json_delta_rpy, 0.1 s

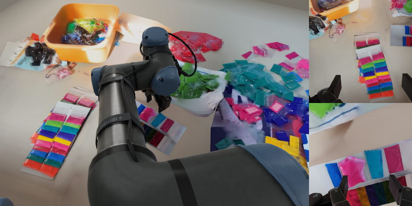R 667 44 84, 0 0 -100, -37 -93 1, 62. L 373 373 437, 50 3 -87, 0 -100 -4, 88. Camera 196 -186 770, 55 27 -79, 44 -90 0

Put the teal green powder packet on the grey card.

{"right": {"position": {"x": 7.5, "y": -60.8, "z": -3.7}, "rotation": {"roll": 0.1, "pitch": -0.1, "yaw": -1.8}, "grip": 0.70}}
